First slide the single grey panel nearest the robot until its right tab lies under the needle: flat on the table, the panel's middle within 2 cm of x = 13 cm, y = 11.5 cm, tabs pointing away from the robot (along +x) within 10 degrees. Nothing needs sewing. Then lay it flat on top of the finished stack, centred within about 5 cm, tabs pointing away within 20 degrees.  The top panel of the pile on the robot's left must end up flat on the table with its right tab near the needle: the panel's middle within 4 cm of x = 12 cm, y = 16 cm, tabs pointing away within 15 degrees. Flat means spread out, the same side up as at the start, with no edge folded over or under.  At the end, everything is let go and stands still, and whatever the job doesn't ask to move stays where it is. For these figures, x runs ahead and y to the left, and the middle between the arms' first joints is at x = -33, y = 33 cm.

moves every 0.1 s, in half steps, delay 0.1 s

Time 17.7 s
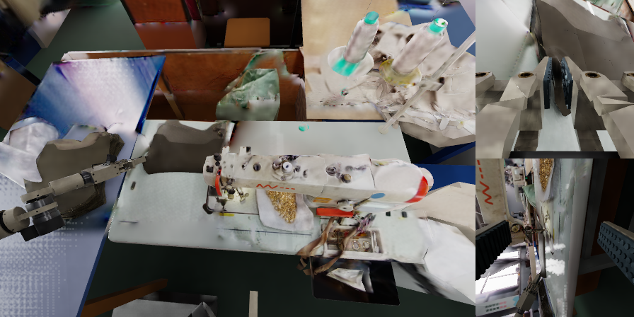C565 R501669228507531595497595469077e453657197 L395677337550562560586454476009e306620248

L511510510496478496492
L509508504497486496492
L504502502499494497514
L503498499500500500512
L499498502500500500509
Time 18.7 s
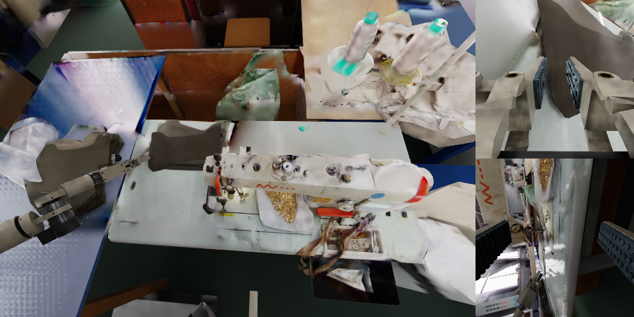C565 R501669228507531595497595469077e453657197 L397679339543562565586451490020e318620242

hold
hold
hold
L495478493500506500500
L488454483500512500500
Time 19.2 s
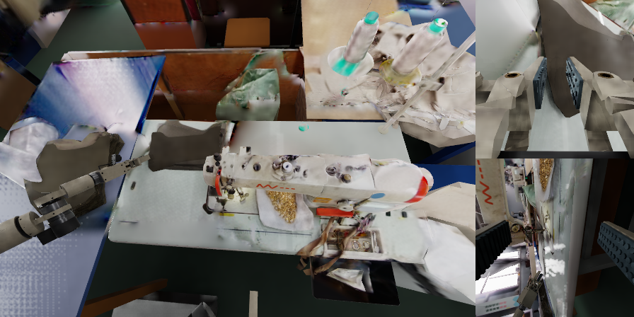C565 R501669228507531595497595469077e453657197 L397678338544563565586451489020e315620243

L466428474500520500500
L451414465500526500500
L443438470507534504500
L443466474515540510500
L437480474516540512500
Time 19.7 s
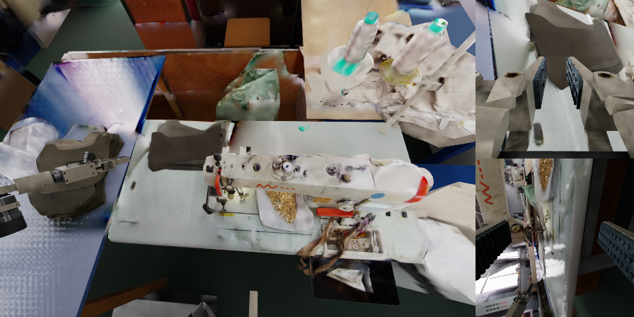C565 R501669228507531595497595469077e453657197 L387662330558562553582455464020e285613255

L432486471518542513500
L425488472519542512505
L421492470517542511505
L421492470516542512506
L422490468516542512500
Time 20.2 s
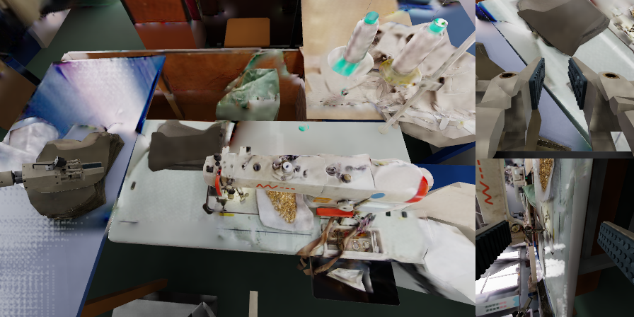C565 R501669228507531595497595469077e453657197 L367659320570562536562473426024e260606254

L424488469517542511500e444516477
L426490470517540511500e454522480
L426492468517540511500
L425492467517542511500
L443492476513532509505
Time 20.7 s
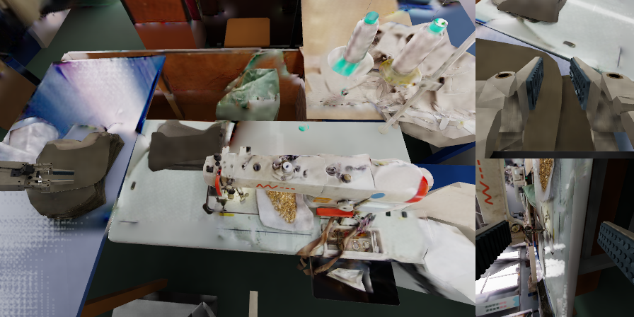C565 R501669228507531595497595469077e453657197 L346656311573566516527494404027e247607250

L459494484510522507505
L479496492505512503500
hold
hold
hold
